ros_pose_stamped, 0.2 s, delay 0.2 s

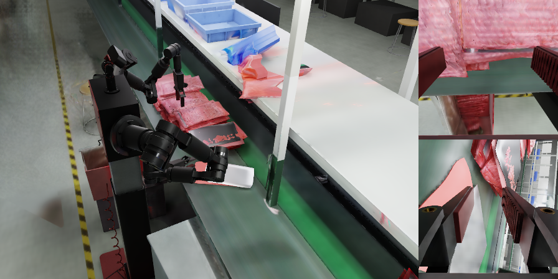R 287 -33 86, 77 55 -33, 27 19 95, 33. L 381 452 176, 2 -3 -100, -2 -100 3, 86. Camera -217 -1515 1303, 31 77 -56, 93 -37 0
right_pose: {position: {x: 0.2872, y: -0.0327, z: 0.0855}, orientation: {x: 0.372, y: 0.724, z: 0.518, w: 0.262}}
right_gripper: {position: 0.0326}
left_pose: {position: {x: 0.3813, y: 0.4519, z: 0.1763}, orientation: {x: 1.000, y: -0.008, z: 0.008, w: 0.013}}
left_gripper: {position: 0.0856}

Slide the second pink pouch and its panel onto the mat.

right_pose: {position: {x: 0.2776, y: -0.0394, z: 0.1179}, orientation: {x: 0.352, y: 0.705, z: 0.554, w: 0.269}}
right_gripper: {position: 0.0856}
left_pose: {position: {x: 0.3813, y: 0.4518, z: 0.1763}, orientation: {x: 1.000, y: -0.008, z: 0.008, w: 0.012}}
